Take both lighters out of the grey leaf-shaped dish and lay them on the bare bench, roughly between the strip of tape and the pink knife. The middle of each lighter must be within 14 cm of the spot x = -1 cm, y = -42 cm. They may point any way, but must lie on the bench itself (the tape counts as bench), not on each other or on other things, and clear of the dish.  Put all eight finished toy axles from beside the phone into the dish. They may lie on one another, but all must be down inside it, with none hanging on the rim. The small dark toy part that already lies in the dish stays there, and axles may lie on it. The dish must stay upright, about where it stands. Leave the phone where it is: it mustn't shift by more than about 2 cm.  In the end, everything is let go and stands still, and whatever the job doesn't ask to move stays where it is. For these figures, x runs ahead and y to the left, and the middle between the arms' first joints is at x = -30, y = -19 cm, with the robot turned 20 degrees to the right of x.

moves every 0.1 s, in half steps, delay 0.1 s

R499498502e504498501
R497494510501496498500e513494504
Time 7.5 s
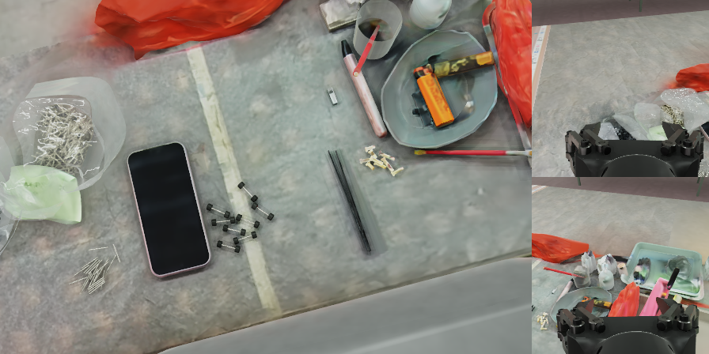C579 R594722324452561564580501559090e593701197 L404723273500560580600498502089e442678135

R495490517502492494500e530488511
R492484529502490492500e545482517
R486480535503486490500e560474524
R478478539501482488500e572464531
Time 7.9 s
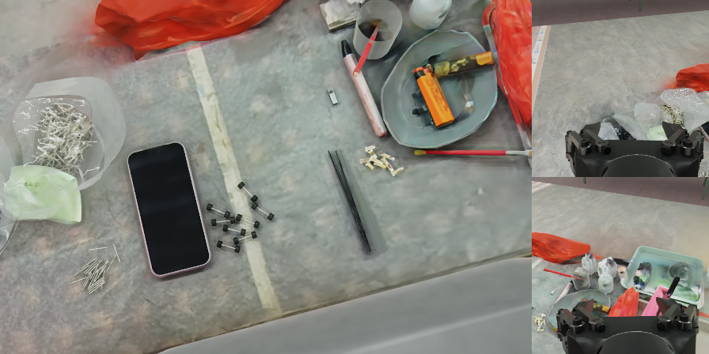C579 R593720328451561562577498563090e599698199 L404723273500560580600498502089e442678135

R473476544502478486500e583454539
R463478548500476485500e590444549
R457482548499474483500e593434558
R447486545499472483500e593424569
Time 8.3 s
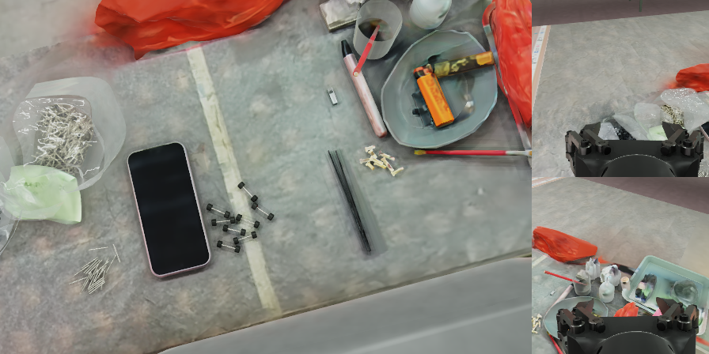C579 R586715337448565556567491573090e614689207 L404723273500560580600498502089e442678135

R440494541497470480500e590414578
R436504534493468479500e586404590
R431512528492468479500e579394602
R429522521490468476500e566388611
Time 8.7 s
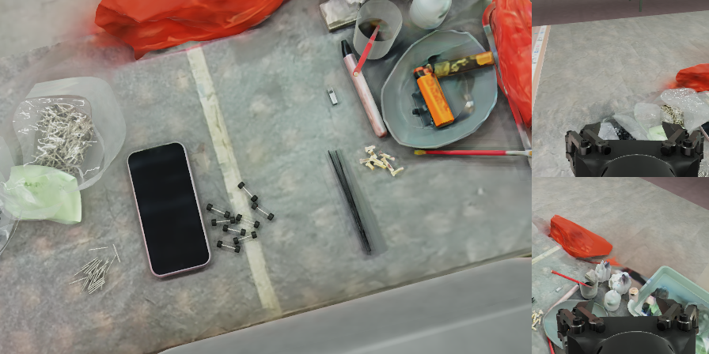C579 R575714345446572544551486585090e630673222 L404723273500560580600498502089e442678135

R430532511488468476500e551382619
R432542503487468473500e534378627
R441552495486470471500e518376632
R448558487484472470500e498378635
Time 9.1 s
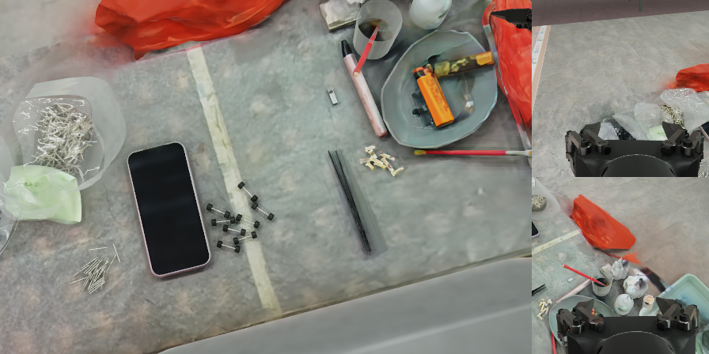C579 R561720347451583528531487594090e639651244 L404723273500560580600498502089e442678135

R459564482484474468500e479382636
R471568479487474467500e462386633
R479572473487476467500e446394630
R495568476487478465500e431400624
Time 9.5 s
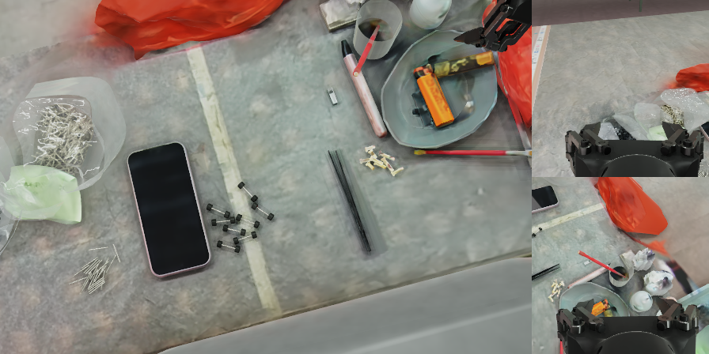C579 R553731344463592514515491599090e637631266 L404723273500560580600498502089e442678135

R503560482491480466500e418410618
R512558481491480466500e408420609
R520554481493480467500e401432596
R522546490497482468500e398442587
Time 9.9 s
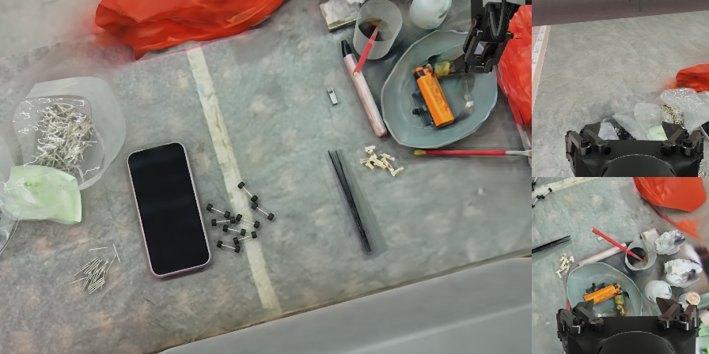C579 R554745340485599502500498600090e620613290 L404723273500560580600498502089e442678135

R526540491496484470500e397452576
R526532497498486470500e400462565
R526526503501486473500e407470554
R522520502502486478500e415476542
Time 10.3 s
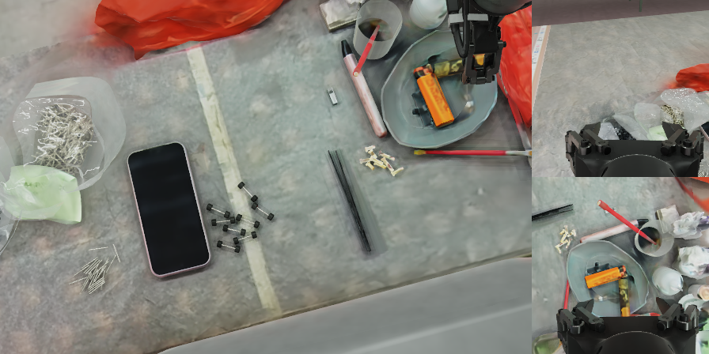C579 R559752339504600500490500600090e602604304 L404723273500560580600498502089e442678135

R520516504501490482500e426482533
R515512506502492486500e440488526
R512508508501492488500e455492518
R508504502500496494500e472496511
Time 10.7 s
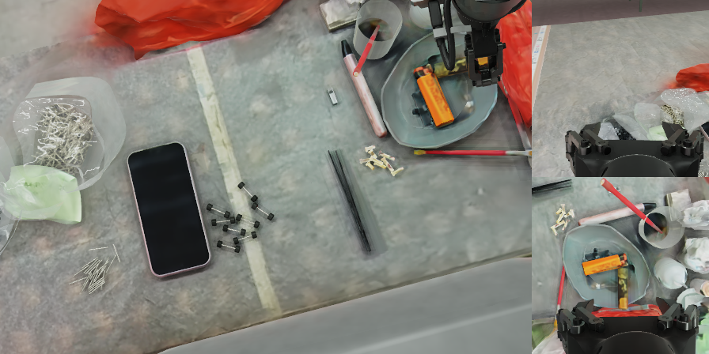C579 R562755339515599502484500599090e589600310 L404723273500560580600498502089e442678135

Re488496505
hold
hold
hold
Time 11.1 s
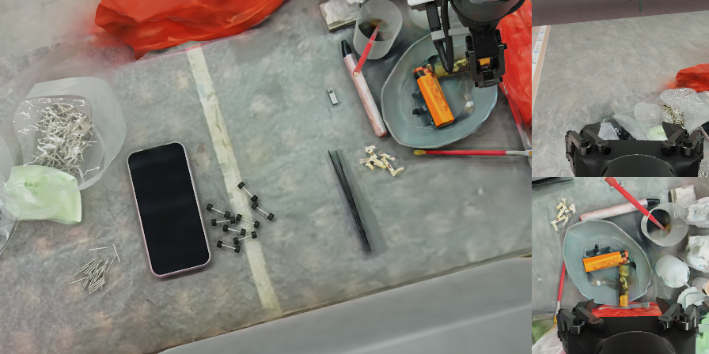C579 R563756339517598502483501599090e586600311 L404723273500560580600498502089e442678135

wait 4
R496518501501500498460
R492536500501502496460
R489552495501504496460
R488560492501504498470e441534533
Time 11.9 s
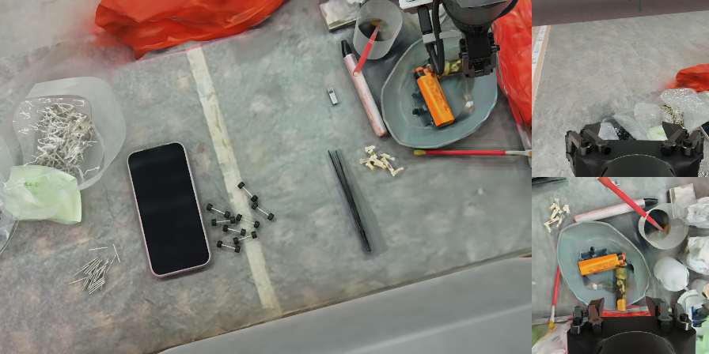C579 R562760340519598503484500599056e583603314 L404723273500560580600498502089e442678135

R494552492499502498481e436522527
R505538497499498496491
R504530499
R506528495e468514511
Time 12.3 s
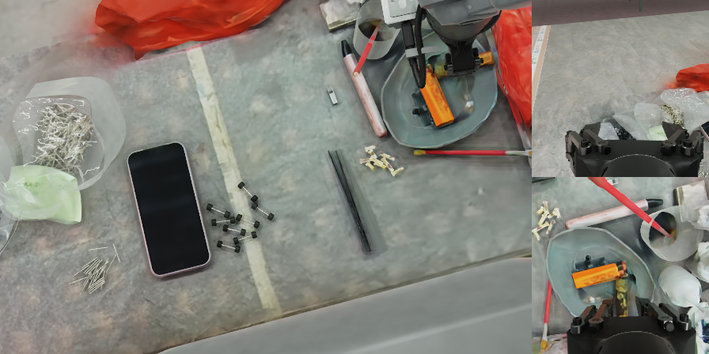C579 R561768340519598503486499599032e576608318 L404723273500560580600498502089e442678135

R503522497e462506510
R506514500
R504506499499498498468
R501504496498500499468
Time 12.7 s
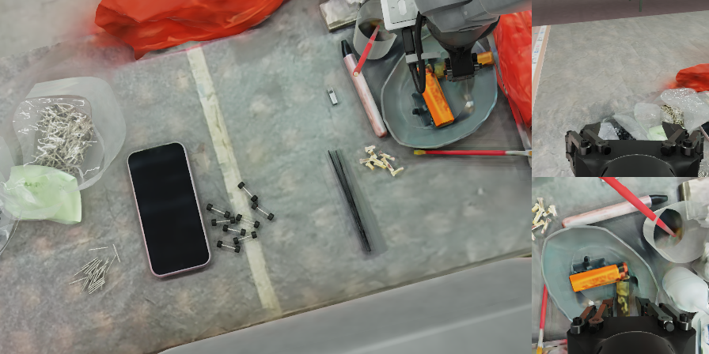C579 R561772340519598503486499599032e571610320 L404723273500560580600498502089e442678135

R501502498500500500479
R501502498500500500484
R501502496500500500484
R501502496500500500484
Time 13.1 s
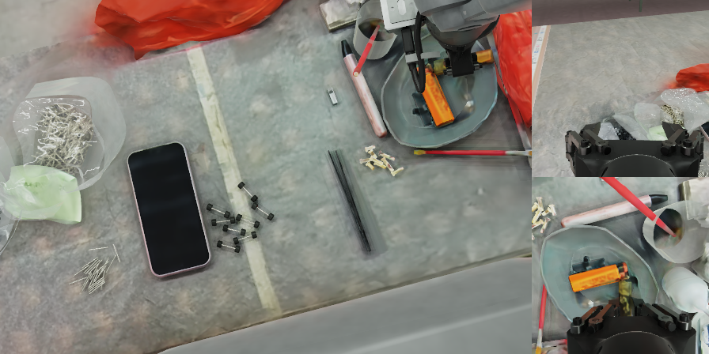C579 R561772340520598503486499599018e570610319 L404723273500560580600498502089e442678135

R501484496
R501468496
R501448502e487448486
R501440504e482440482
R500460506
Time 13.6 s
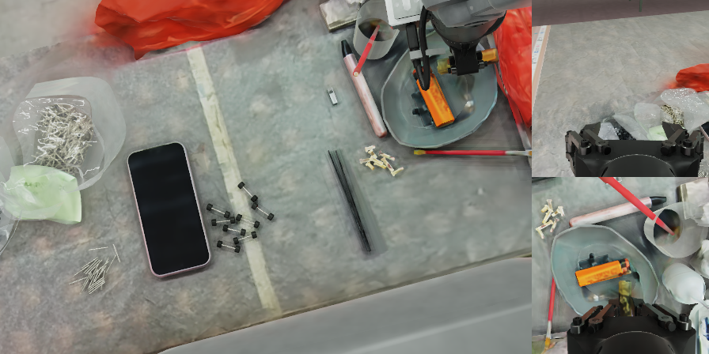C579 R561768339519598503486500599018e570605318 L404723273500560580600498502089e442678135

R498484506
hold
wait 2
R482498484498496506490
R466498467497494510490
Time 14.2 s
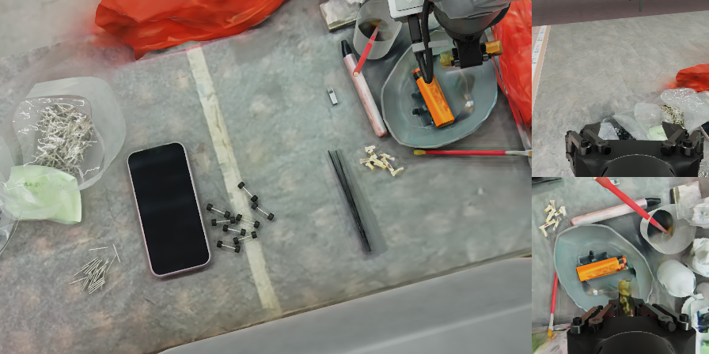C579 R561763339519598503485500599018e569600317 L404723273500560580600498502089e442678135

R455498456497492512490
R447498451496492513490
R446498451496492513490
R446498451496492513490e497494497
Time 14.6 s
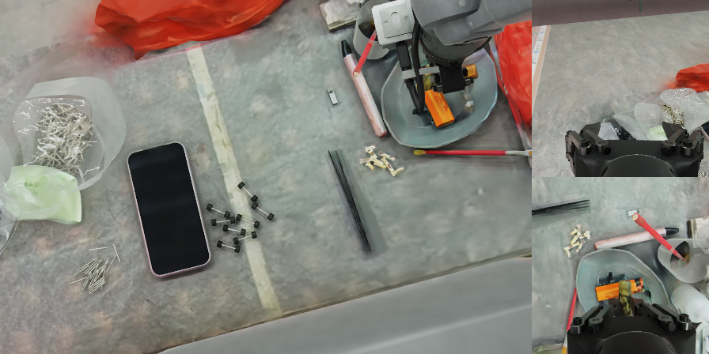C579 R552762330511599501480501598018e570599316 L404723273500560580600498502089e442678135

R446496451496490513490e494494498
R446496451497490512490
R443498452499492512490
R441500452497492512490
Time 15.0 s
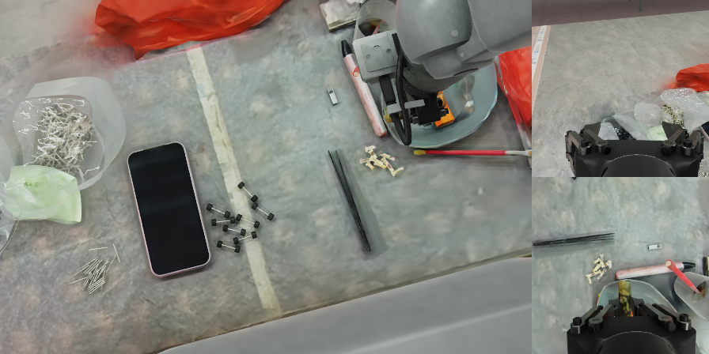C579 R542762321503600500474501597018e569598316 L404723273500560580600498502089e442678135

R440502456496490513490
R435504465496490513490
R431506478497492512490
R427510487497492512490
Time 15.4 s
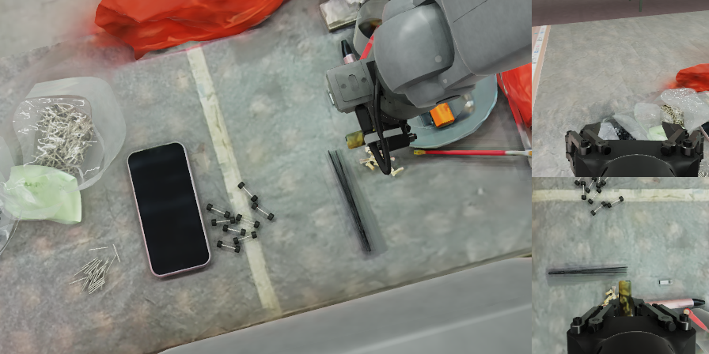C579 R530762313494600497469501595018e568600317 L404723273500560580600498502089e442678135

R426512504496490513490
R430514513496490513490
R458510515500494506490
R468516511501496504490
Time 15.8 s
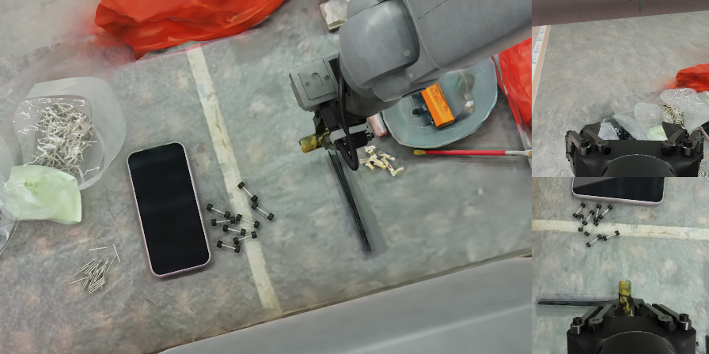C579 R516764313486599494463501593018e565604319 L404723273500560580600498502089e442678135

R468524511498496506490
R467524513498496506490
R481516509
R491518504
